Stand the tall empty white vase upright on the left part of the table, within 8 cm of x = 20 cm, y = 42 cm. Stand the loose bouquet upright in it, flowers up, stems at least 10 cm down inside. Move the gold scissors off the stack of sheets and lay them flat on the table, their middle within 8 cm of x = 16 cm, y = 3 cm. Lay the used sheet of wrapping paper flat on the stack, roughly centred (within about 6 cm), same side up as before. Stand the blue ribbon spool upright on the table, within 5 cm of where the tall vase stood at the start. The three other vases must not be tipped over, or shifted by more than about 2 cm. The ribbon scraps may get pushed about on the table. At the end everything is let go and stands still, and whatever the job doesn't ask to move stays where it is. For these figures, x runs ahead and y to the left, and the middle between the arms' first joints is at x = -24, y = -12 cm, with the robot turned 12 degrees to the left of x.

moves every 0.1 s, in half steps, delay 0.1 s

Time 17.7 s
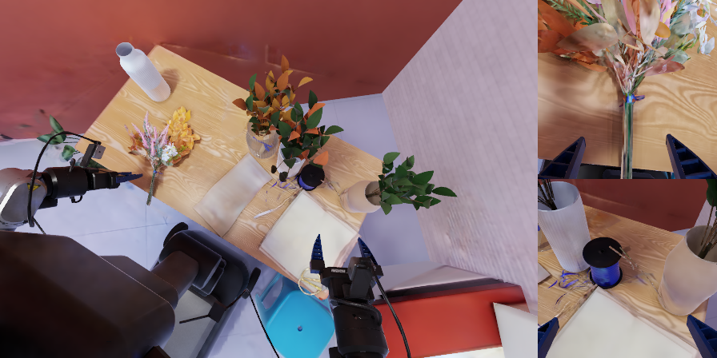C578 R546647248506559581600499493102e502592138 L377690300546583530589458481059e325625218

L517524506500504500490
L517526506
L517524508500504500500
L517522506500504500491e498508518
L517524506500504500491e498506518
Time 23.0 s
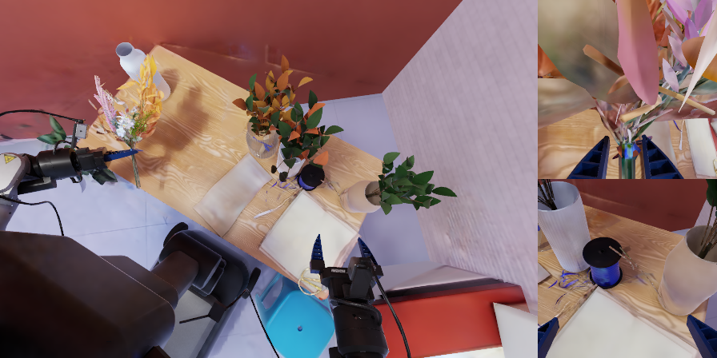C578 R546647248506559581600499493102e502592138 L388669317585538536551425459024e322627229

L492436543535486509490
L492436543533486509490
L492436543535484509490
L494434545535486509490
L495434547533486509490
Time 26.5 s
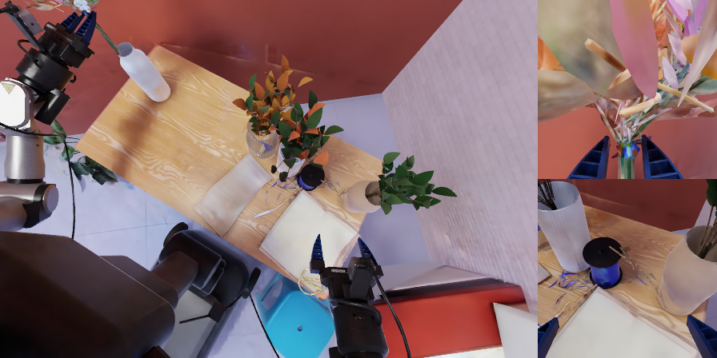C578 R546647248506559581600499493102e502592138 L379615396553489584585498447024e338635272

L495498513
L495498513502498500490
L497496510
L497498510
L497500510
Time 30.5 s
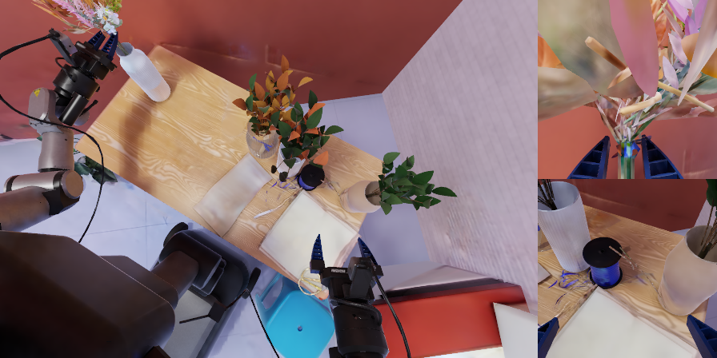C578 R546647248506559581600499493102e502592138 L378637403552487585585500448024e352637279

L502516500
L502518500
L502516500
L502514500
L504512500
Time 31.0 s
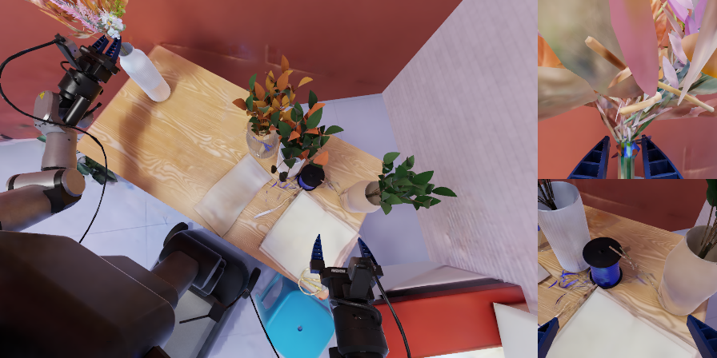C578 R546647248506559581600499493102e502592138 L377641403552487585585500448024e354636280

L504512498
L502512498
L502512500
L502510500
L502508500
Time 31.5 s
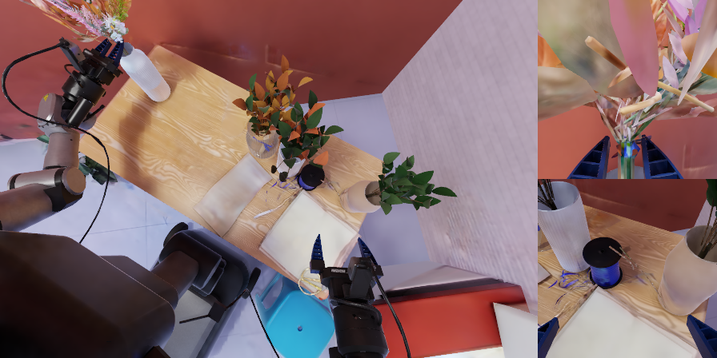C578 R546647248506559581600499493102e502592138 L378644403552487585585500448024e354636281

L502508500
L502508500
L502508500
L502510500
L502510500
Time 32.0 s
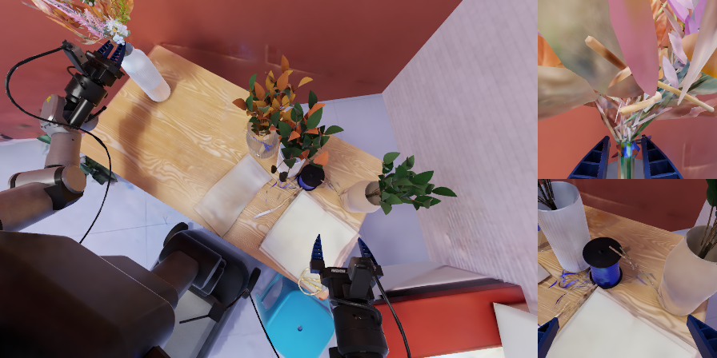C578 R546647248506559581600499493102e502592138 L378646403552487585585500448024e355636282

L502508500
L502506500
hold
hold
hold
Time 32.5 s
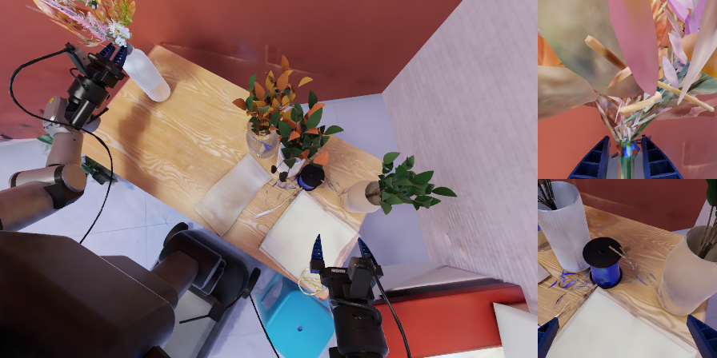C578 R546647248506559581600499493102e502592138 L378648403552488585585500448024e355635283

hold
L500500500500500500540
L500500500500500500540
L500500500500500500540
L500500500500500500540
L500500500500500500530
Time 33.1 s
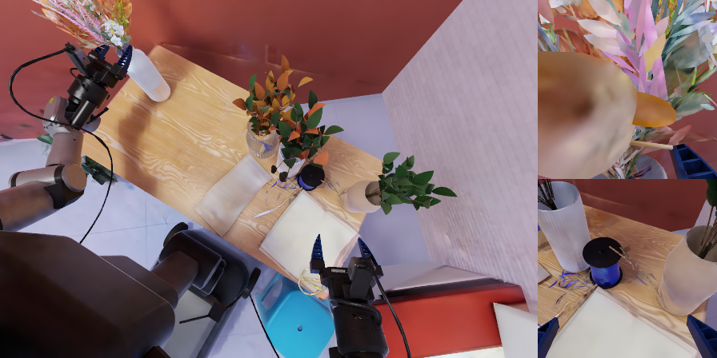C578 R546647248506559581600499493102e502592138 L378648403552487585585500448072e355635283

L500500500500500500516
hold
hold
hold
hold
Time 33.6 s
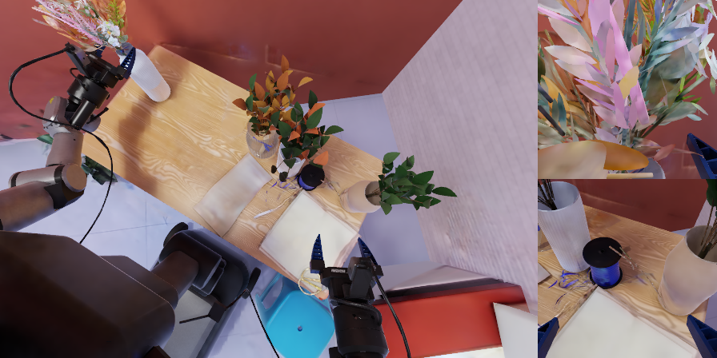C578 R546647248506559581600499493102e502592138 L378648403552487585585500448095e355635282

L495500492
L490500485
L488504477
L487506473
L487508473
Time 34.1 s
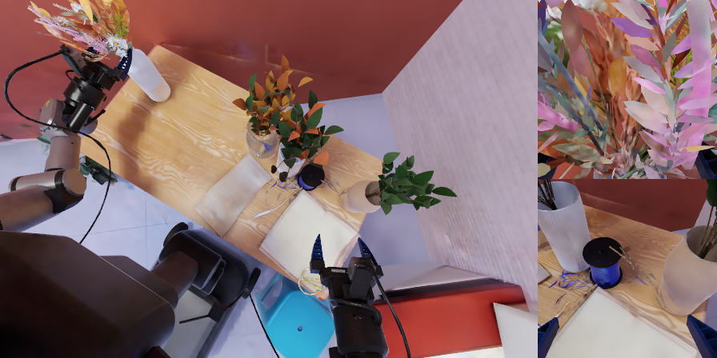C578 R546647248506559581600499493102e502592138 L376647400551487585585500448095e354637279

L487508473
L492506483
L492506481
L490504477
L487506473
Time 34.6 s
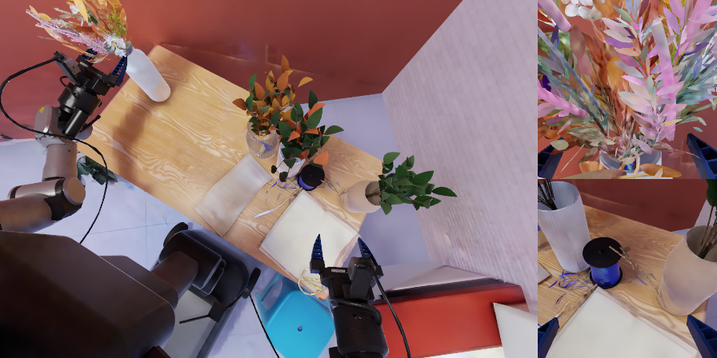C578 R546647248506559581600499493102e502592138 L372647395551487585585500448095e352639274

L488506475
L488506475
L488504479
L488504481
L493504487
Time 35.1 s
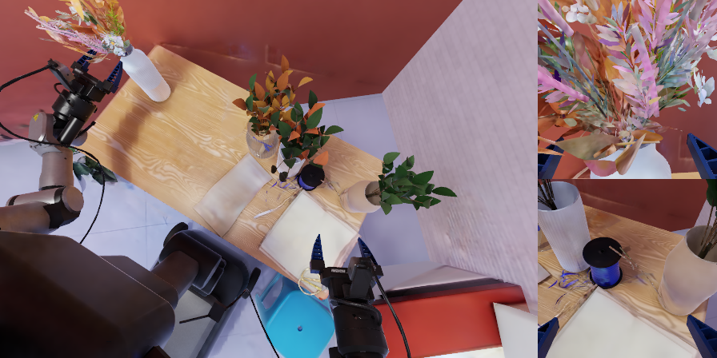C578 R546647248506559581600499493102e502592138 L369647389552487585585500448095e350641268

L493504489
L495502486
L492504485e485500485
L493504487e483500486
L495506488
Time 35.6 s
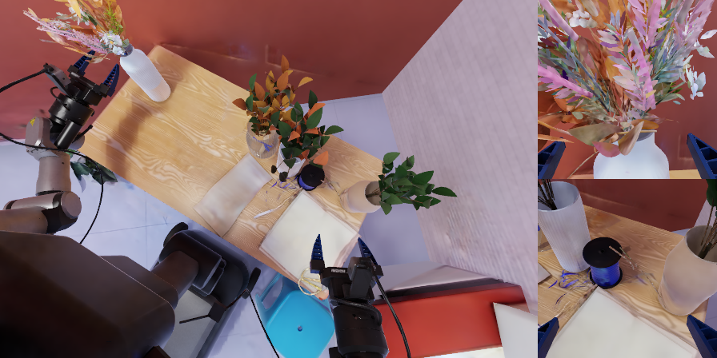C578 R546647248506559581600499493102e502592138 L367647387551486585586499448095e349642265

L497504490
L497502490
L497502490
L497504490
L497504490
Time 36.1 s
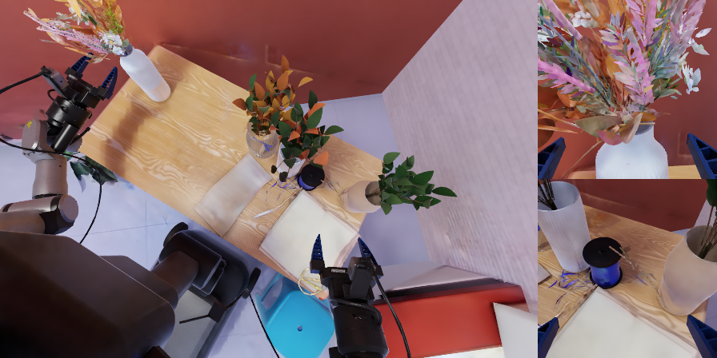C578 R546647248506559581600499493102e502592138 L366647384552487585585500448095e347642263

L495504490
L495502490
L495502490
L495502490
L495504490e485498491
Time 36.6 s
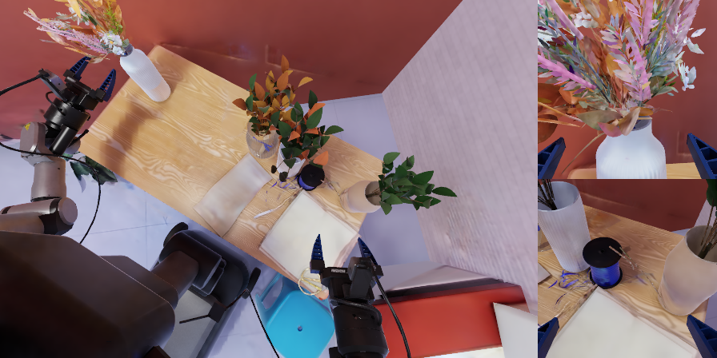C578 R546647248506559581600499493102e502592138 L365647382552487585585500448095e346642261

L495504492e485496491
L499506494
L502502498
hold
hold
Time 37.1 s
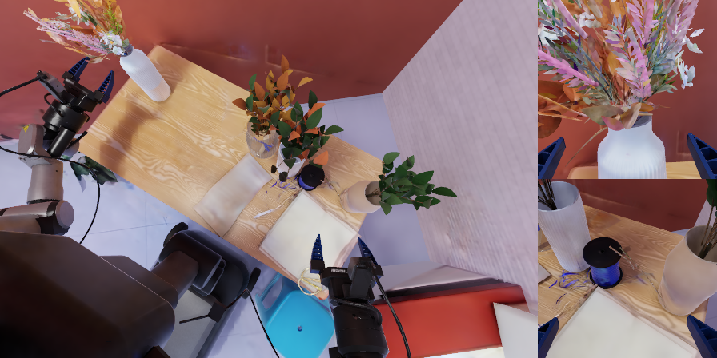C578 R546647248506559581600499493102e502593138 L364647381551487585585500448095e345642259

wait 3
R497500506502500500500e500502502
R488496521508496501500e505506506
R476494541514492503500e509510509
R471492555520494504500e513516515
R468490567525494506500e516520521
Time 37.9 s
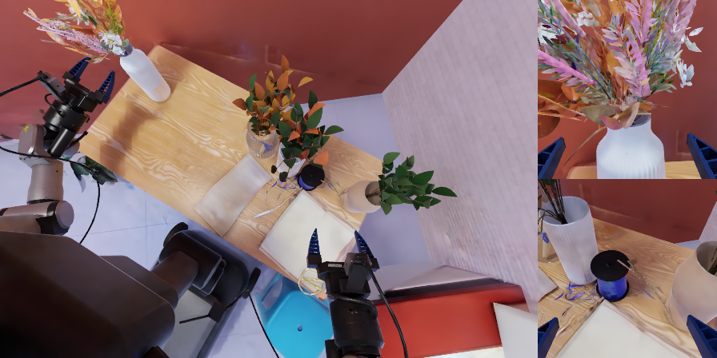C578 R543646252504554584600500495102e503594139 L364647381552487585585500448095e345642259

R469492571527496505500e520522524
R473496573527500505500e521522528
R477508569523502506500e523524532
R484520562517506504500e523524534
R493538553508512503500e523522534
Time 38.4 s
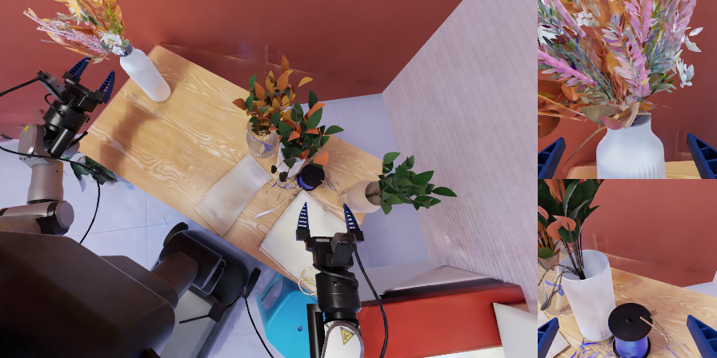C578 R537644271502531595600505496102e508600146 L364647381552487585585500448095e345642259

R494556543500514504500e524518536
R495572531492514503500e522516536
R494584517486512499500e519514534
R490590505480510498500e519512532
R487594495476506498500e517508529
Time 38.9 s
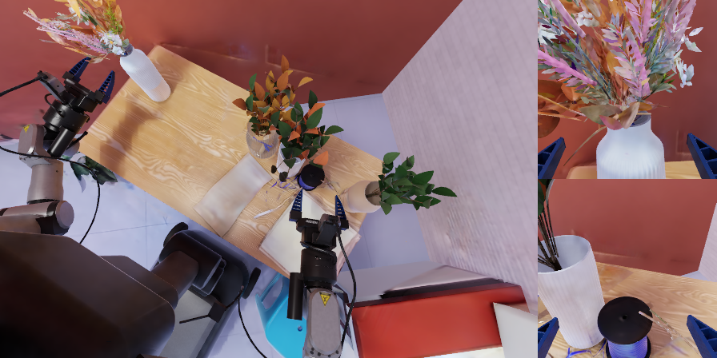C578 R536661279514535592598506483102e513604155 L364647381552487585585500448095e345642259

R487588487476504498500e512508525
R488574483478504498500e510506519
R488556485482502500500e508504515
R493532491490500499500e505502510
R498512496e502500504
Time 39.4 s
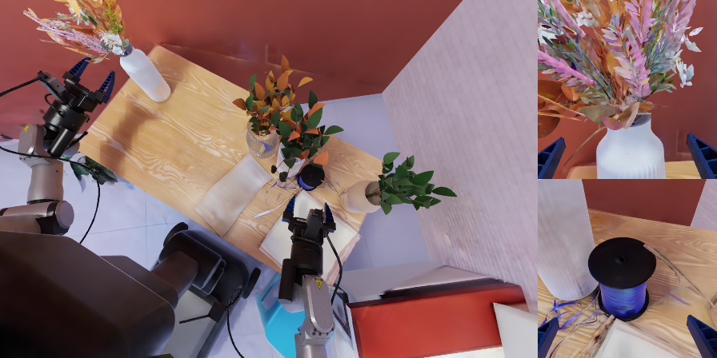C578 R533680276518552584598501479102e516606160 L364647381552487585585500448095e345642259

hold
hold
hold
hold
R503506508498500500481
R504510516498500500481
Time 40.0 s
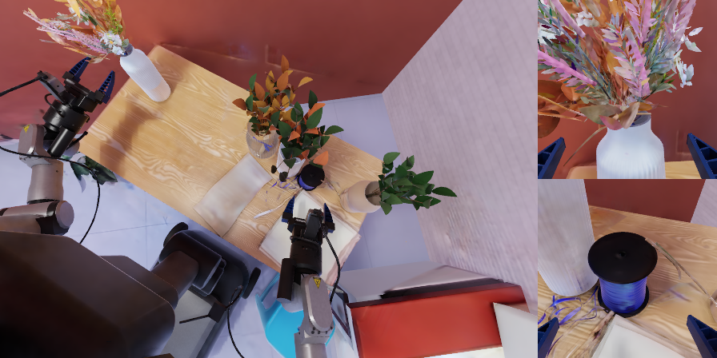C578 R533681276518553583598500479098e517606161 L364647381552487585585500448095e345642259

R506512522500500500490
R504514524
R503516526
R503514526
R502510518
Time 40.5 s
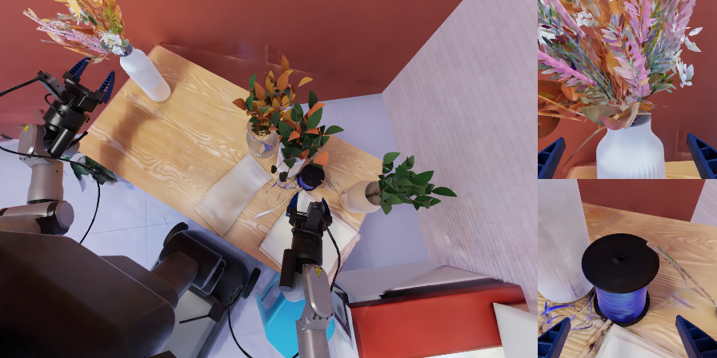C578 R535685281518553583598500478084e518609166 L364647381552487585585500448095e345642259

R502510520
R502514524
R503516526
R503516526
R503516526
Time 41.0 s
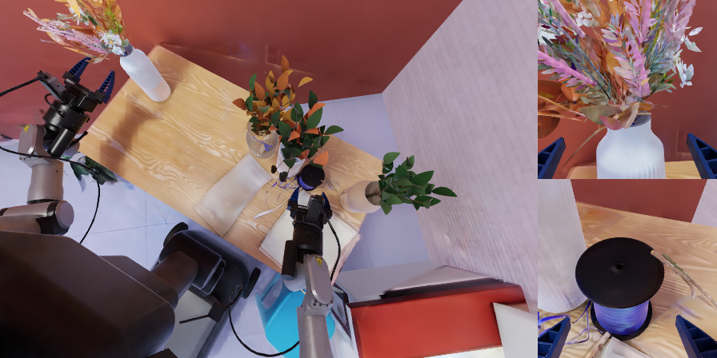C578 R536688286518553583598500478084e518612172 L364647381552487585585500448095e345642259

R502508518
R502508518
R502514522
R501516526
R502514524
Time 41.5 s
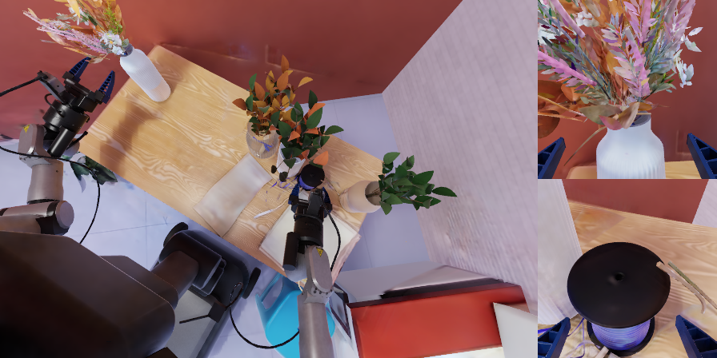C578 R537691291518553583598500478084e518615177 L364647381552487585585500448095e345642259

R503514526
R503516526
R503516526
R502510518
R500510520
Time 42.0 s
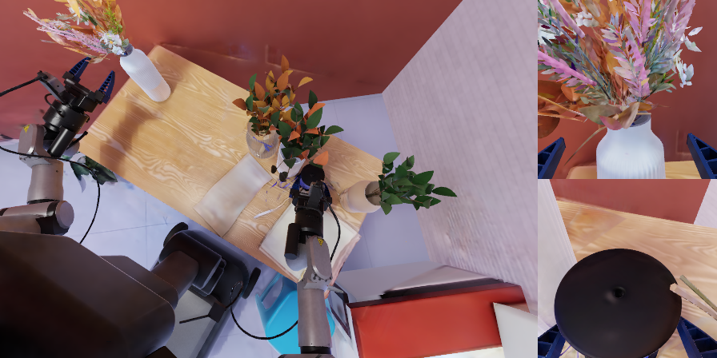C578 R539695297518553583598500478084e517618184 L364647381552487585585500448095e345642259

R500514524
R500512520
R501508514
R499508512
R497504508500498500460
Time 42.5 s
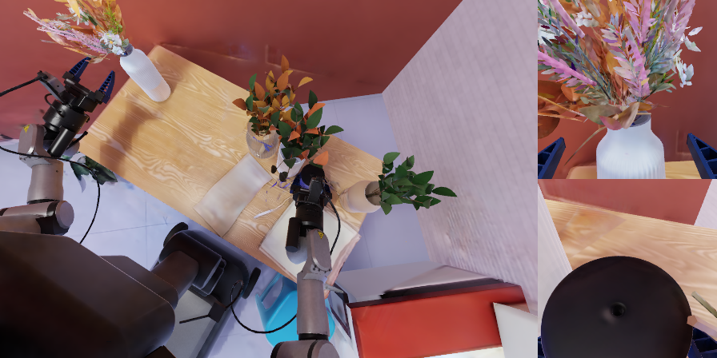C578 R540698301518553583598500478084e517620189 L364647381552487585585500448095e345642259

R496500504500498500460
R500500500500500500460
R500500500500500500460
R500500500500500500460
R500494500
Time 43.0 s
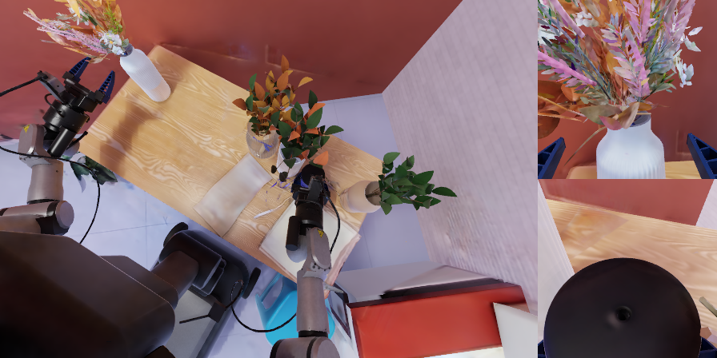C578 R539698302518553583598500479074e517619189 L364647381552487585585500448095e345642259

R500486500
R498472500
R498460502
R498454504
R498454504
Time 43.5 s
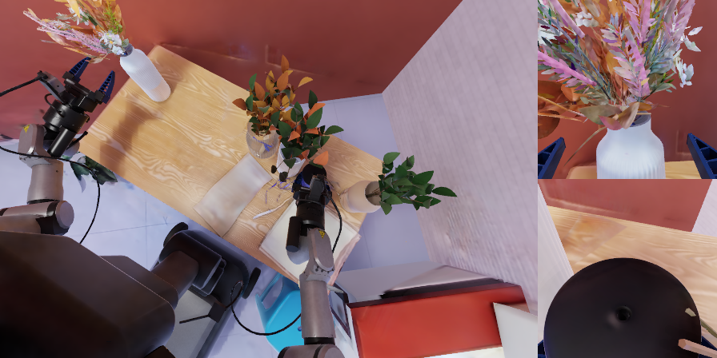C578 R540692302518553583598500479074e519616188 L364647381552487585585500448095e345642259

R496466502
R496476502
R495486492
R497490486
R496494478
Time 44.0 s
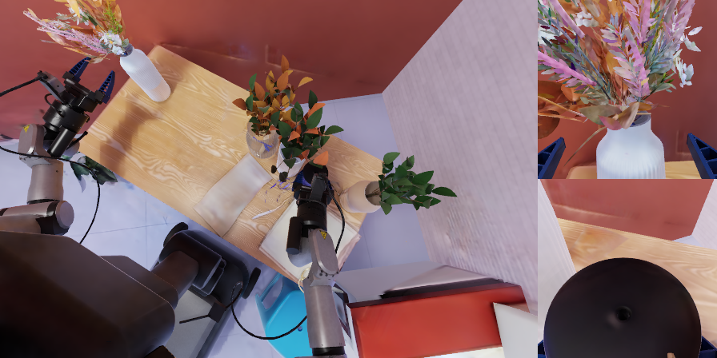C578 R539686301518553583598500479074e522611186 L364647381552487585585500448095e345642259

R496494476
R496494478
R496494480
R498492482
R499494490
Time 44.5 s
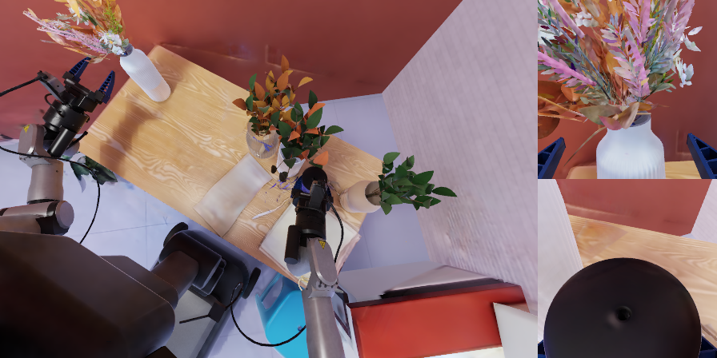C578 R538685295518553583598500479074e522610180 L364647381552487585585500448095e345642259

R499496490
R497494490
R499496488
R499494490
R499494490
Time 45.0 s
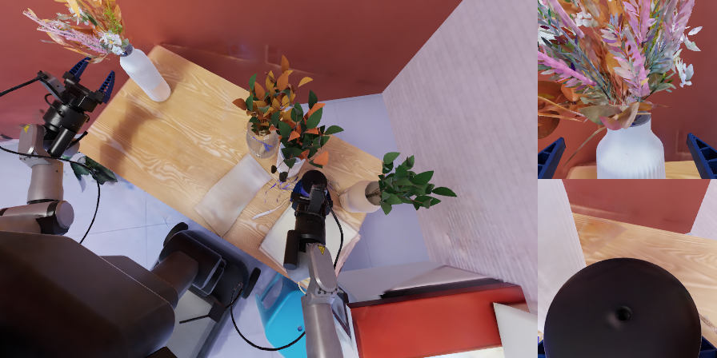C578 R537684292518553583598500479074e522609177 L364647381552487585585500448095e345642259

R497494492
R499496492
R499496492
R499496492
R497494492
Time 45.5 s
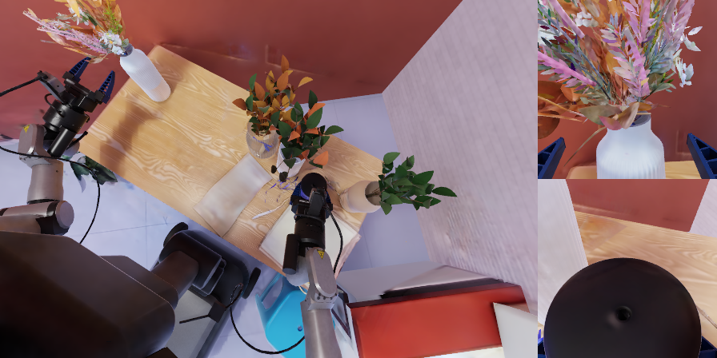C578 R537684290518553583598500479074e521609175 L364647381552487585585500448095e345642259

R497494492
R499494492
R499496492
R499496492
R497496492
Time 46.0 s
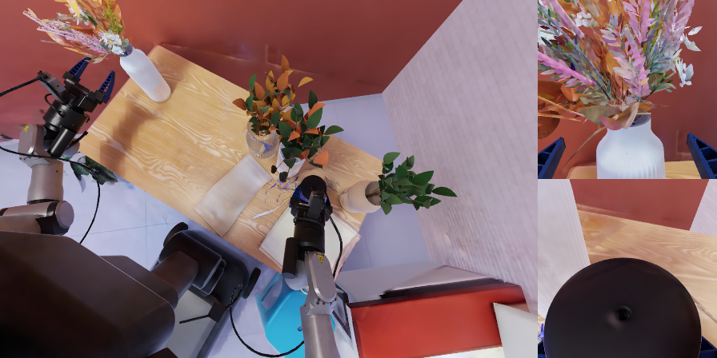C578 R536683288518553583598500479074e521608173 L364647381552487585585500448095e345642259

R500496496
R500496500
R500496502
R500496502
R500496502
R500496502
hold
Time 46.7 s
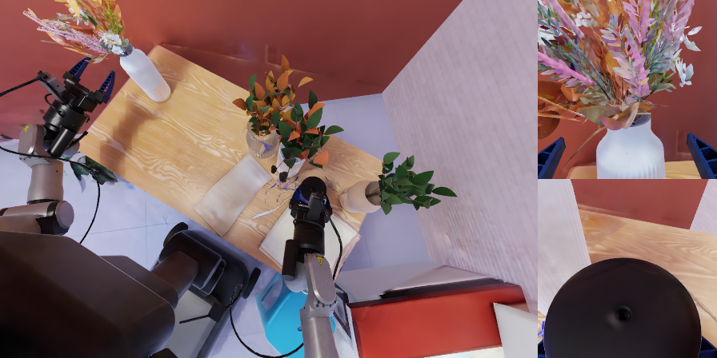C578 R536683287518553583598500479074e521608172 L364647381552487585585500448095e345642259

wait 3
R488500499500498500490
R476500498500496500490
R482502498
R480504498500496500490
R474504497500494500490
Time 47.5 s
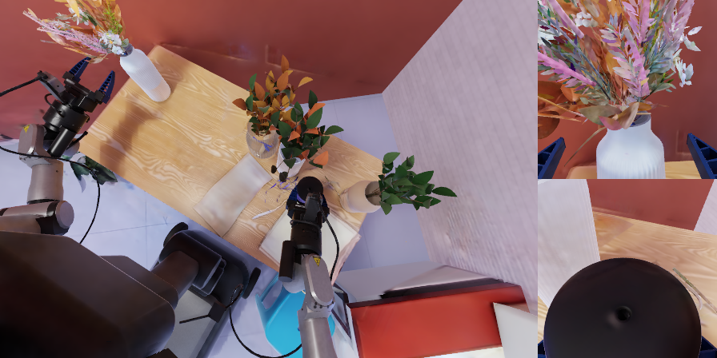C578 R533683287516553583598500481074e520608171 L364647381552487585585500448095e345642259

R468502497
R467502495498494502490
R465504495500494502490
R472504497500494500490
R470504499
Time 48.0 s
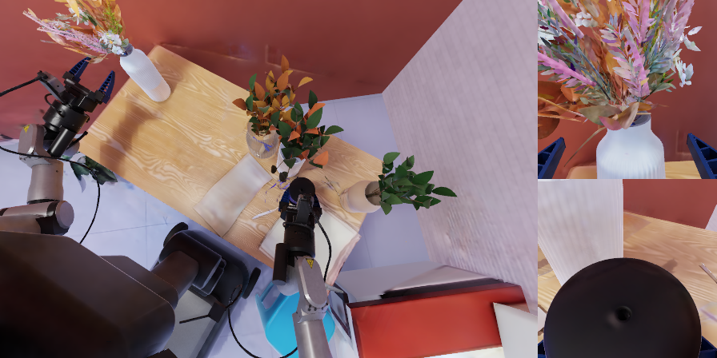C578 R526683286512553584599500486074e520608169 L364647381552487585585500448095e345642259

R468502499500496500490
R466504497500494500490
R468506497498494500490
R468504497498494500490
R466502499
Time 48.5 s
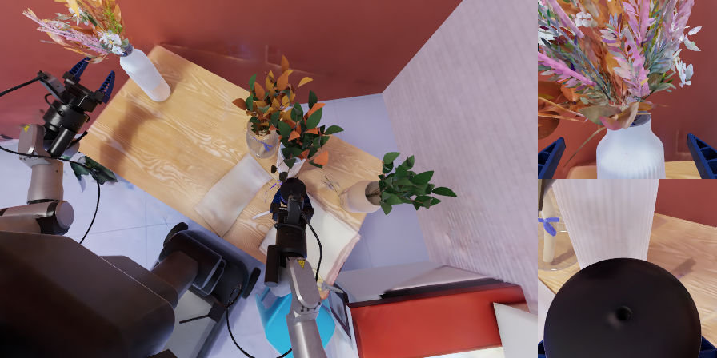C578 R518683285508553584600500490074e519609169 L364647381552487585585500448095e345642259

R470502499500494500490
R468504497
R470504503500496500490
R469504507500494500490
R469504509500494500490
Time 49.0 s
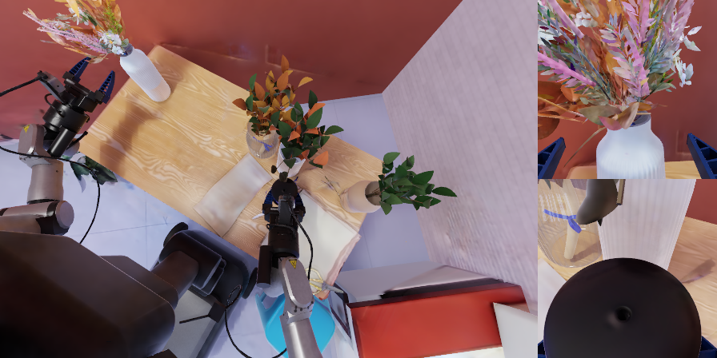C578 R511684286505553585600500494074e518611169 L364647381552487585585500448095e345642259

R469502511500494500490
R467502511
R469502511500496502490
R467502511500494502490
R475500508
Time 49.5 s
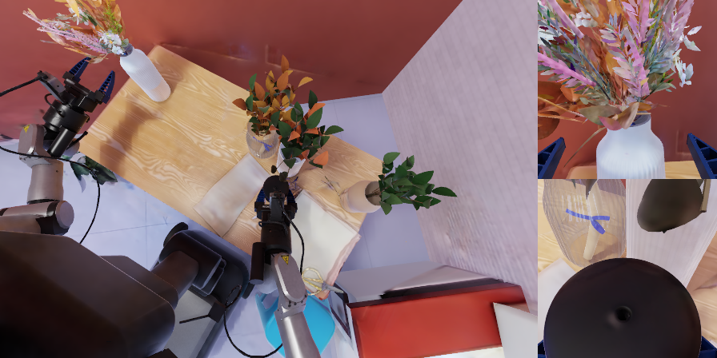C578 R504684288501553585600500498074e518613171 L364647381552487585585500448095e345642259

R475500510500496500490
R473502517
R472502519500496500490
R472502519500494500490
R474504519
